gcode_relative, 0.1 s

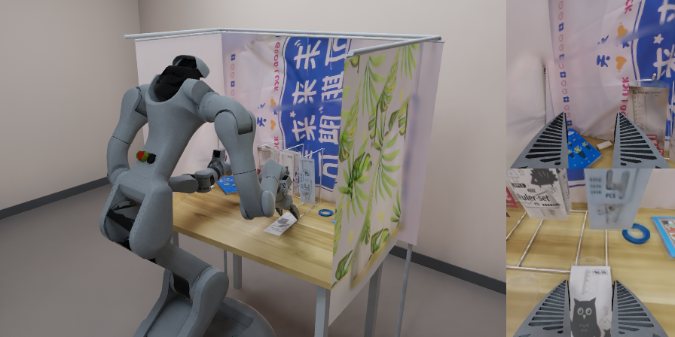R 509 -87 23, 61 9 -79, 15 -99 0, 76. L 493 234 227, 94 34 -3, 34 -94 0, 85. Camera -992 -1146 915, 72 61 -34, 65 -76 0

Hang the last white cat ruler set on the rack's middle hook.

T1 G91 G1 X-0.4 Y-0.2 Z-0.3 A0.0 B0.0 C0.0 S76.7
T2 G91 G1 X0.0 Y0.0 Z0.0 A0.0 B0.0 C0.0 S85.8
